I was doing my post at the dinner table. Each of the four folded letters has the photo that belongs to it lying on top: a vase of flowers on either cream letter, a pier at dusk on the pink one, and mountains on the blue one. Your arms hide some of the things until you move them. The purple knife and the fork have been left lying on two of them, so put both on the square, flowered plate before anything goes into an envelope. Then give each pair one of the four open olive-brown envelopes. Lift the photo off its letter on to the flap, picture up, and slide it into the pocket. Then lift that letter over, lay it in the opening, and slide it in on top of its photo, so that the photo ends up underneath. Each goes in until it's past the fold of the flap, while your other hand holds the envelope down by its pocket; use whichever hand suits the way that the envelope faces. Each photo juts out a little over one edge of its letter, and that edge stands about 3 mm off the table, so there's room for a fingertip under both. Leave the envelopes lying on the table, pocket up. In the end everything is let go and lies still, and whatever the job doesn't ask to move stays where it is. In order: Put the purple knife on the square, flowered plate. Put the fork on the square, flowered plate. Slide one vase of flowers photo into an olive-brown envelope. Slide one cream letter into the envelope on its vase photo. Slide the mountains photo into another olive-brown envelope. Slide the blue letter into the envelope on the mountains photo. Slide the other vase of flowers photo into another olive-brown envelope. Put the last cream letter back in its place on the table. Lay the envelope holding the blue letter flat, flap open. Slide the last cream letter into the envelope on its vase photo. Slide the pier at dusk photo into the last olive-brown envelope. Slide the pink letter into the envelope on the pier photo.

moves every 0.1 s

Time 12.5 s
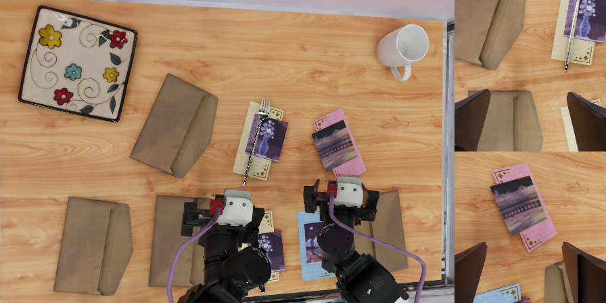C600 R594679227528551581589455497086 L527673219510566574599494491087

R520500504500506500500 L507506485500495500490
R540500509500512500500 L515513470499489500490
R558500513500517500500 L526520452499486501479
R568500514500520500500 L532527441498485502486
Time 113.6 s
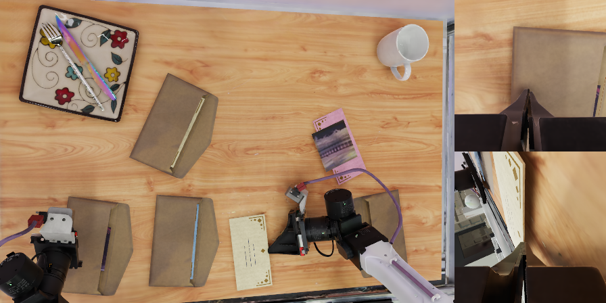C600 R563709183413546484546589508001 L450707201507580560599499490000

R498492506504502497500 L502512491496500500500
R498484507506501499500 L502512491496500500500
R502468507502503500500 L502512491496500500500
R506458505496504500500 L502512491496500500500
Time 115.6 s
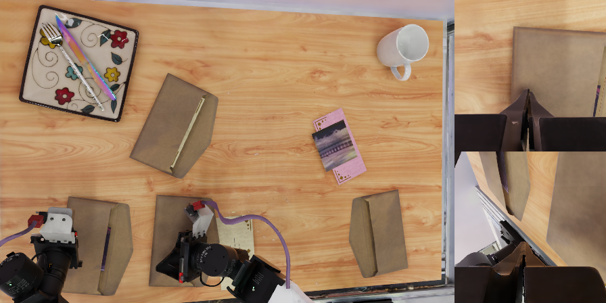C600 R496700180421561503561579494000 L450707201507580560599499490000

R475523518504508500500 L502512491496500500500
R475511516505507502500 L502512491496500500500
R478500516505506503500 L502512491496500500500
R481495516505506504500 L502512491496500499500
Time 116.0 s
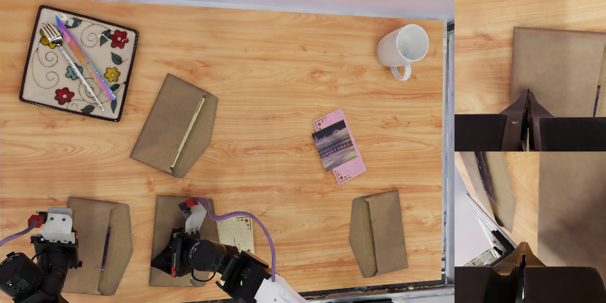C600 R493705180422563504562578493000 L450707201507580560599499490000

R485497516505506504500 L502512491496500500500
R488500515505506503500 L502512491496500500500
R488501515504506502500 L502512491496500500500
R489502514504506502500 L502512491496500499500
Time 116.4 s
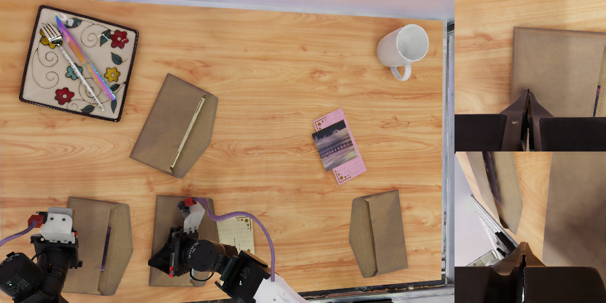C600 R492705182421562505561579493000 L450707201507580560599499490000

R490501513504505501500 L502512491496500499500
R493499509503504502500 L502512491496500500500
R495496505502502501500 L502512491495500500500
R497497502 L502512490495500500500
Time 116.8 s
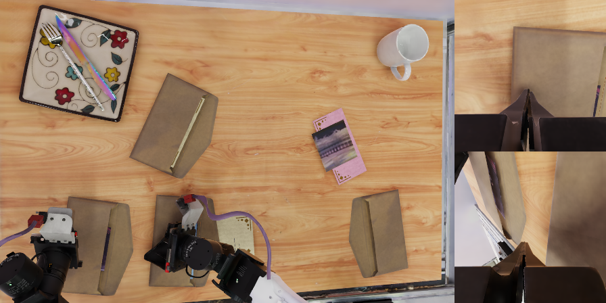C600 R490705185421560510560580493000 L450707201507580560599499490000

L502512491496500500500
L502512491496500500500
R502502498 L502512491496500499500
R502502498 L502512491496500500500
R502502498 L502512491496500500500
R502502498 L502512491496500500500
R502502498 L502512491496500500500
R502502499 L502512491496500499500
R502502499 L502512491496500499500
R502502499 L502512491496500500500
R525497497501496502514 L502512491495500500500
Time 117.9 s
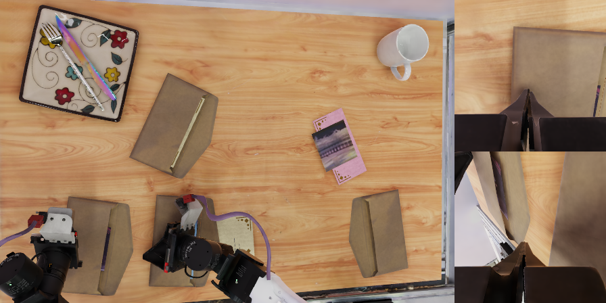C600 R490705185421560511560580493000 L450707201507580560599499490000

R549490496502491506506 L502512491495500500500
R577487495501488507506 L502512491496500500500
R588472501503488511500 L502512491496500500500
R591468504504487512505 L502512491495500499500
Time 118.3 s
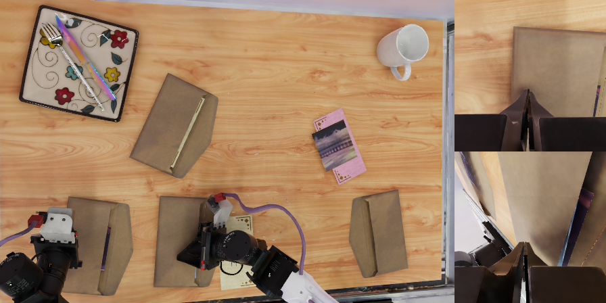C600 R512706183421561504560579493003 L450707201507580560599499490000

R589469498504486513505 L502512491496500500500
R588472492504483513505 L502512491496500500500
R590476487503483512500 L502512490495500500500
R591477487503483512500 L502512491495500499500
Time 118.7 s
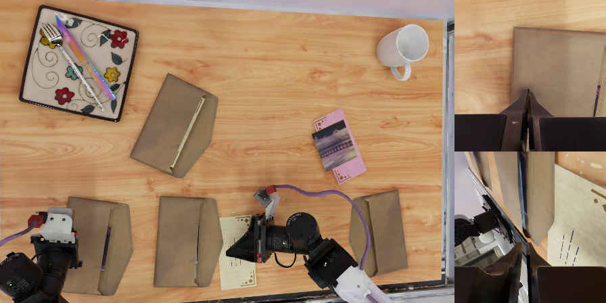C600 R540699186415553499553585499007 L450707201507580560599499490000

R592479486502484511500 L502512491496500499500
R573492489503487511505 L502512491496500500500
R556505489502489510505 L502512491496500500500
R524519485500491507500 L502512491495500500500
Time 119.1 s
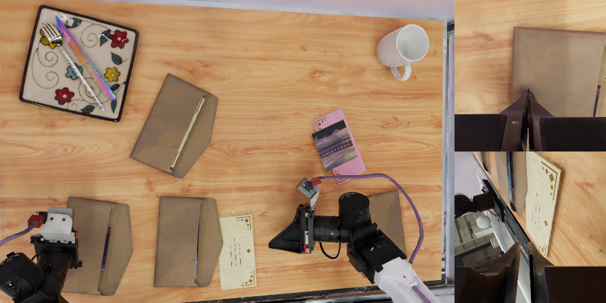C600 R561697190412547498547588506011 L450707201507580560599499490000

R502527483498494504500 L502512491495500499500
R491530482497496501500 L502512490496500500500
R488527485498497500500 L502512491496500500500
R488518490499498499500 L502512491495500500500
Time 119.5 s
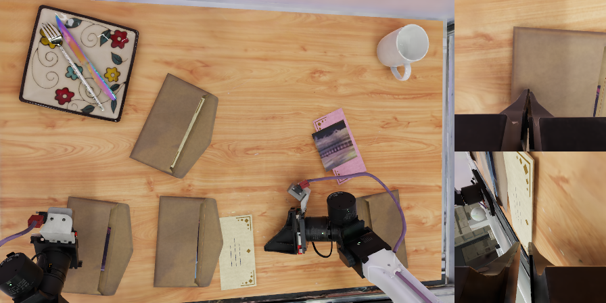C600 R560706186412548492547588505011 L450707201507580560599499490000

R490513492499499497500 L502512491496500499500
R495508493 L502512491496500500500
R498505494 L502512491496500500500
R501504496 L502512491495500500500
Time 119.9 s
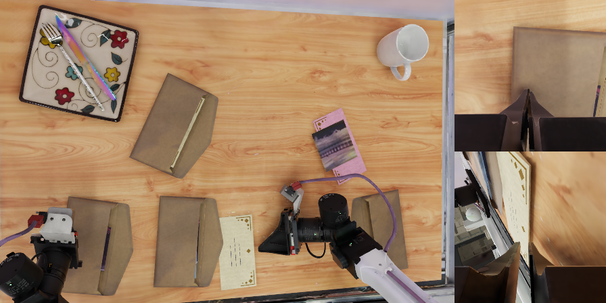C600 R557708185414550491549587506011 L450707201507580560599499490000

R502503497 L502512491495500500500
R502503496 L502512491496500499500
R502503496 L502512491496500500500
R502503496 L502512491496500500500
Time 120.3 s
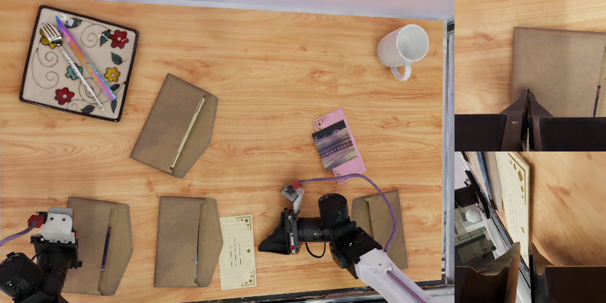C600 R557708185414550491549587506011 L450707201507580560599499490000

R502502496 L502512491495500500500
R502502496 L502512491496500500500
R501500498 L502512490495500500500
L502512491495500500500
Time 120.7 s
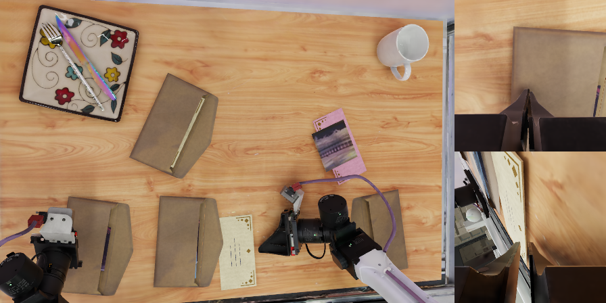C600 R558708184414550491550587505011 L450707201507580560599499490000

L502512491496500499500
L502512490496500499500
R500507501501501501500 L502512491495500500500
R499514501502502500500 L502512490495500500500
R487514499 L502512491495500500500
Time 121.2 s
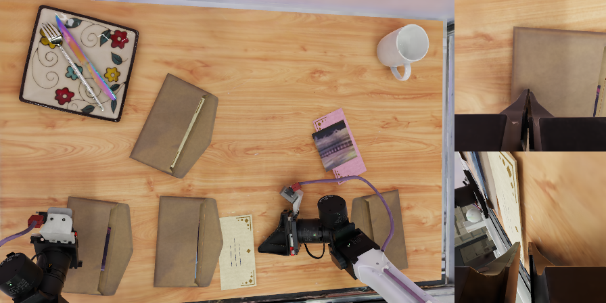C600 R557710184413548491548587504011 L450707201507580560599499490000

R475511499501501499500 L502512490495500500500
R476510498500501497488 L502512491495500500500
R482511497499501495488 L502512490495500500500
R489503503501503495494 L502512491495500500500
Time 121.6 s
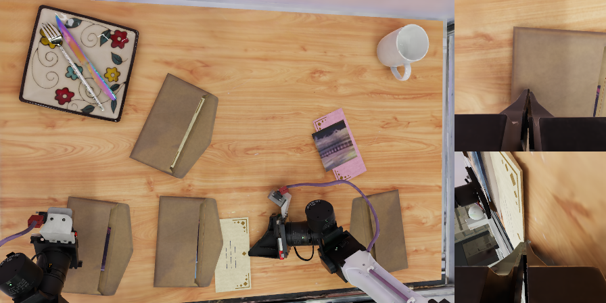C600 R551711181412547488547588504002 L450707201507580560599499490000

R491494506502503496500 L502512491495500500500
R492494506502502497500 L502512491495500500500
R494495507503502497500 L502512490495500500500
R495485509505501499499 L502512490495500500500
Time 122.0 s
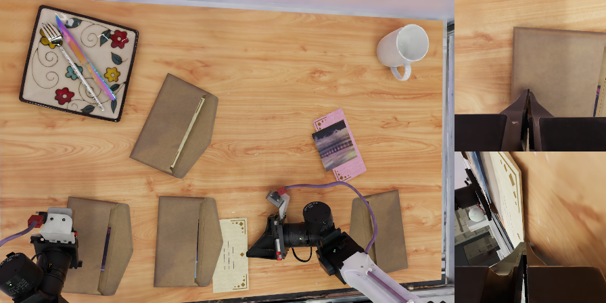C600 R550711181413548489548588503002 L450707201507580560599499490000

R494475510507501501499 L502512491495500500500
R499460510504502501499 L502512491495500500500
R503447509501503503499 L502512491496500500500
R485446511499507501499 L502512490495500500500
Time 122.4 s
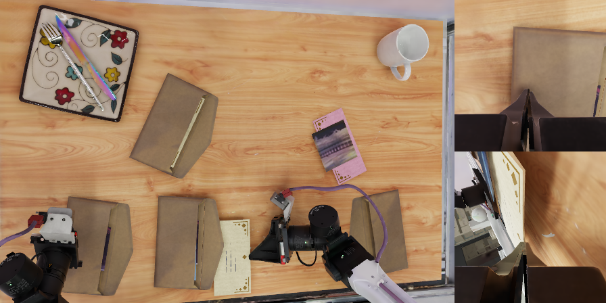C600 R550702181413548491547588504002 L450707201507580560599499490000

R467451513498510499499 L502512490495500500500
R445468512499512496499 L502512491495500500500
R431481510500512493499 L502512491495500500500
R426490511500514492499 L502512491495500500500
